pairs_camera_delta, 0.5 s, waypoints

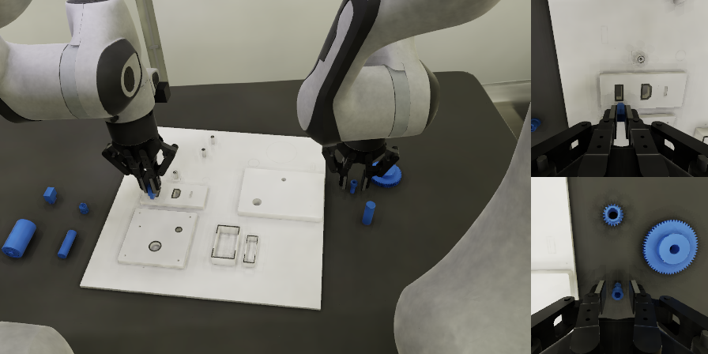R 163 5 902, 0 67 74, 99 8 -8, 27. L -204 9 866, 7 75 66, 99 2 -13, 9. Camera 702, 0 -67 -74

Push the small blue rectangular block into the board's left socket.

R: position x=+0 y=+0 z=-1 rotation rx=-0.4 ry=-0.3 rz=-0.5 | L: position x=+3 y=+0 z=+18 rotation rx=+1.0 ry=+0.3 rz=-0.6 grip=-9
